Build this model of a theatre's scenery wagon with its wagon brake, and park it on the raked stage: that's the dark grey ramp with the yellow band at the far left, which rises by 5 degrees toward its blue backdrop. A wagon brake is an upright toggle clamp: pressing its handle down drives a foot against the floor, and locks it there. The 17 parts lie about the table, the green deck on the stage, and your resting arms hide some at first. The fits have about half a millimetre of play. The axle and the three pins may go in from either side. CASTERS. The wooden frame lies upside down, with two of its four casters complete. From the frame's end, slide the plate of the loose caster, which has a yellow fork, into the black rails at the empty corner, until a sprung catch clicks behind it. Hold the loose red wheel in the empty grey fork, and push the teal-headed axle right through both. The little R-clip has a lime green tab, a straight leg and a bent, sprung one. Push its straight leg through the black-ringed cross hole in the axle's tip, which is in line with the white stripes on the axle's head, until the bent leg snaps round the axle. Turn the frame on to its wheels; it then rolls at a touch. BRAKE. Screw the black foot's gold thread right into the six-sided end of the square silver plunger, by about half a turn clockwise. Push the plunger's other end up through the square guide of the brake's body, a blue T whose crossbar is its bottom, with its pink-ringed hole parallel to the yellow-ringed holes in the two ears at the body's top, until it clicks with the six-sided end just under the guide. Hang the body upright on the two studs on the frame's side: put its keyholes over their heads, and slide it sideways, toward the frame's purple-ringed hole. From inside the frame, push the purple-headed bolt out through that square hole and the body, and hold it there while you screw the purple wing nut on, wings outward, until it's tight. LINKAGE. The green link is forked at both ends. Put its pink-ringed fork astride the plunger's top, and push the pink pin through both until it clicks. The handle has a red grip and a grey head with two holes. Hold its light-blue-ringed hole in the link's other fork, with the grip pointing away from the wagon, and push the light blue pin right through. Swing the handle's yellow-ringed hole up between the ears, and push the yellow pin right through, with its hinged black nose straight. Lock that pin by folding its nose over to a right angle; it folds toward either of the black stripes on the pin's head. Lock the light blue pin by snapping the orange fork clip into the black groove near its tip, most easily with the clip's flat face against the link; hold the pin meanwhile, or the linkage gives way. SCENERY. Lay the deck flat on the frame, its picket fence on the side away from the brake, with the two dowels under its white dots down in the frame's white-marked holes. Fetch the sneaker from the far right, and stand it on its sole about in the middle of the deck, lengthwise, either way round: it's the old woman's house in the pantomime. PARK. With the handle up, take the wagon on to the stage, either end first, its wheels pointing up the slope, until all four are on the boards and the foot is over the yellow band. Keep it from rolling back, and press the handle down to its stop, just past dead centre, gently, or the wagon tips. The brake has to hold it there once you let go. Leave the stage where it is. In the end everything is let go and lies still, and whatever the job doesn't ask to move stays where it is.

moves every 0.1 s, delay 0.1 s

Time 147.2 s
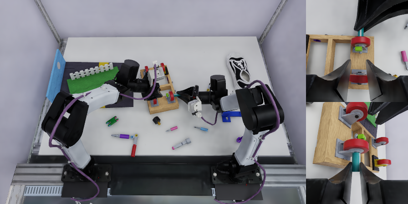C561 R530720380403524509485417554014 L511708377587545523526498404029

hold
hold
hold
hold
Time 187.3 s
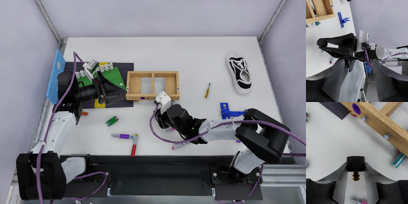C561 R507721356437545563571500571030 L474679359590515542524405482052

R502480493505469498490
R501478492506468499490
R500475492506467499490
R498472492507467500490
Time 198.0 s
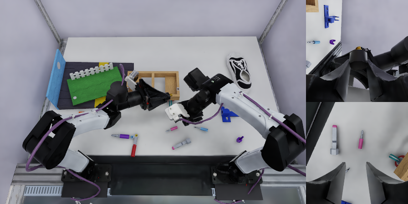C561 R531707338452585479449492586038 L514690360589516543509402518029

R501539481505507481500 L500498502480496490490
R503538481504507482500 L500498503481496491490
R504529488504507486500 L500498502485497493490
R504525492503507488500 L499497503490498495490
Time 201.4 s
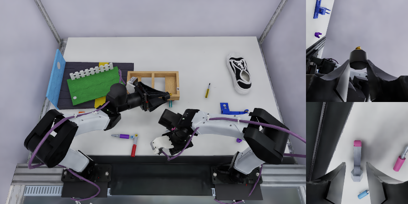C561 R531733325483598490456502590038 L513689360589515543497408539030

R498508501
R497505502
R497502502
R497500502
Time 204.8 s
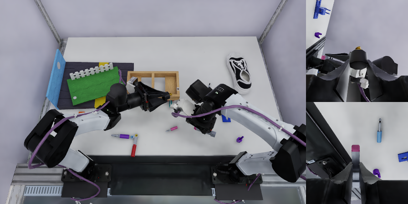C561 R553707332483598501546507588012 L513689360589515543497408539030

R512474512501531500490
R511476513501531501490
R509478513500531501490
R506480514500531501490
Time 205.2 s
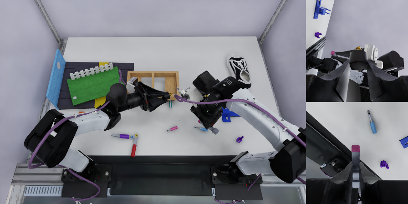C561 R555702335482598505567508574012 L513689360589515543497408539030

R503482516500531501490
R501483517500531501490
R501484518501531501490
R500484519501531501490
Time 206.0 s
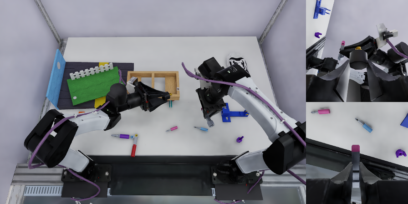C561 R554697343485598512596511526012 L513689360589515543497408539030

R496487522502532502490
R494488523502533502490
R493488524503533503490
R493488525503533503490
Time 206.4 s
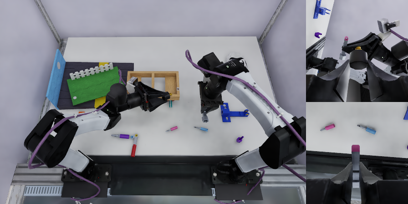C561 R552695347488598515599513498012 L513689360589515543497408539030

R493489526504533503490
R493488528505533503490
R493489528505533503490
R492488529506533503490
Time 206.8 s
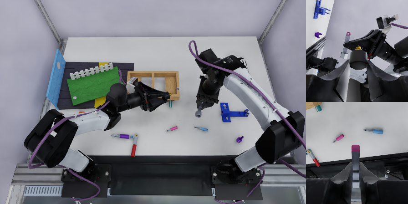C561 R548695353491598517593515466012 L513689360589515543497408539030

R491488530506533503490
R490488530507533504490
R489489530507533504490
R489489529507533504490
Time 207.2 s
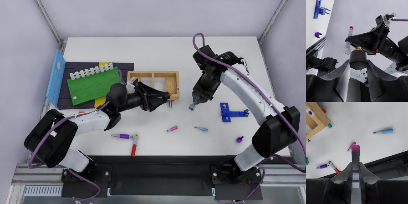C561 R545695359494598520578517440012 L513689360589515543497408539030

R488489530507532504490
R487488529508532504490
R487488528508531504490
R491488523507523502490
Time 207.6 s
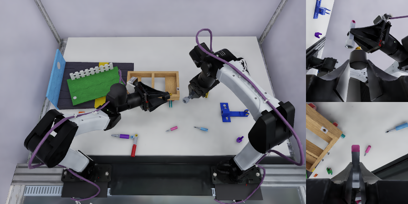C561 R542695364497597523560520422012 L513689360589515543497408539030

R490487518507519502490
R490488514506515501490
R490488511506512501490
R492488509505509500490
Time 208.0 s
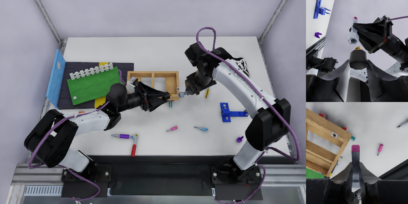C561 R538694367499597525544523413012 L513689360589515543497408539030

R494489507504506499490
R495489504504503499490
R494489501504502498490
R494489499503501498490
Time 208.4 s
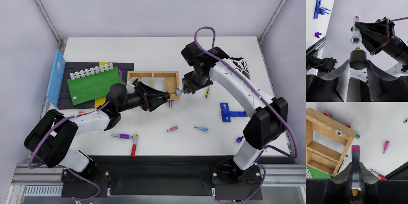C561 R536694368499597526539525411012 L513689360589515543497408539030

R496489500503501498490
R499490502503501498490
R501491503503501498490
R502491503503500498490
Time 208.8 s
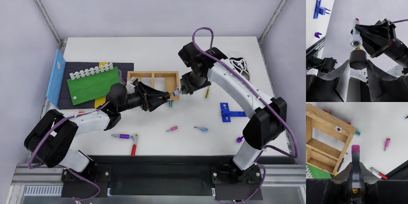C561 R534693368499596526538525411012 L513689360589515543497408539030

R502492503503500498490
R502491503503500498490
R502492503503500498490
R501495502
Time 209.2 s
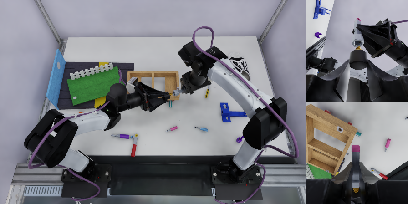C561 R534692368500596528538526411012 L513689360589515543497408539030

R501498500
hold
hold
hold
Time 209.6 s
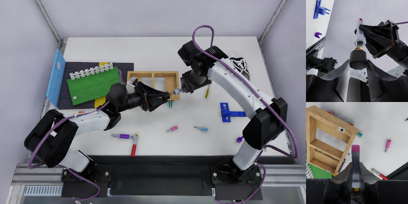C561 R534691368501596529539526412012 L513689360589515543497408539030

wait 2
R498500500
R496501500500499501490
R495501499500498502490
R494502499500498502490
R493502499499497502490
R492502499499497503490
R492502499499497503490
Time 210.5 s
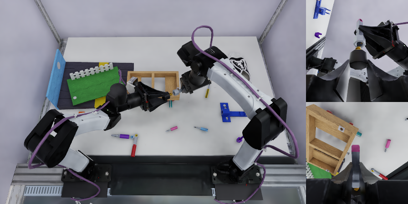C561 R534691368501596529539526412012 L513689360589515543497408539030

R493502500499498503490
R493502500499498503490
R493502500499498503490
R494502500500498503490
R494502500
R496502500
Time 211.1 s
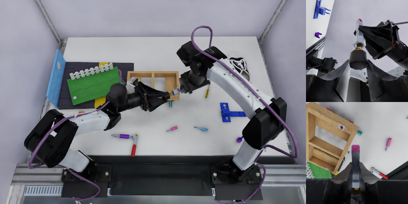C561 R532691368499596529539527412012 L513689360589515543497408539030

R499502499
R501503498
R502503497
R502503498
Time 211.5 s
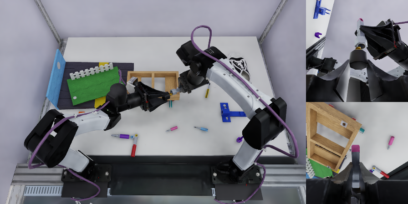C561 R531691368497596529540528413012 L513689360589515543497408539030

R503502498
R502501499
R502500499
hold
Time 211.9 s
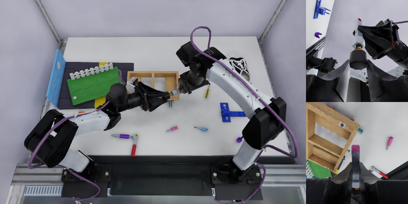C561 R532692368497596528540527413012 L513689360589515543497408539030

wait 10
R501499500500500499490
R501498499
hold
hold
R500498501
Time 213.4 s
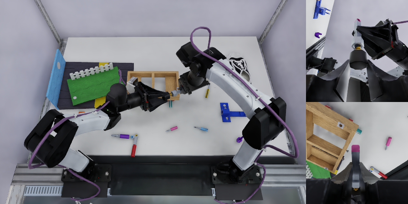C561 R532692367498596528541526412012 L513689360589515543497408539030

R500498501
R499498502
R499498502
R499498502
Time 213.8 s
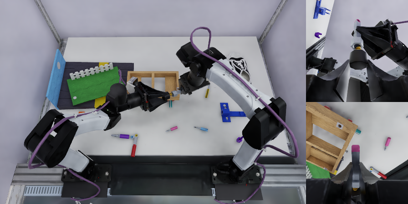C561 R532692367499596527541526412012 L513689360589515543497408539030

R498498501
hold
hold
hold
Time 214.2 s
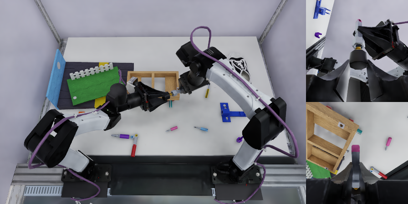C561 R532691367498596528541527413012 L513689360589515543497408539030

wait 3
R498501500
R497500499499499500490
R496500499
R496501499
R497503498
R495504498
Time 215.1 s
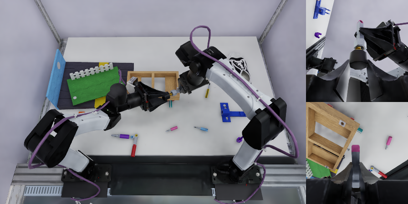C561 R531690367498596529542527413012 L513689360589515543497408539030

R495504498
R494503498
R493503497
R493504497
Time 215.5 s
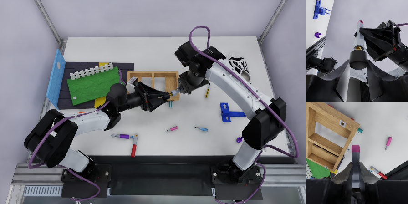C561 R531690367499595530542527413012 L513689360589515543497408539030

R493504497497500501490
R493504497497500502490
R493504497497500502490
R493504497497500502490
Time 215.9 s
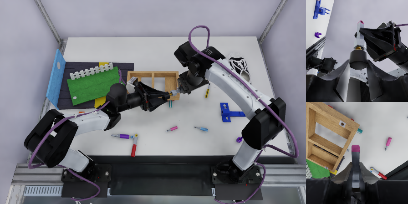C561 R531690367500595530542527413012 L513689360589515543497408539030

R493504497497500502490
R493504498497499502490
R493504498498499502490
R494503498
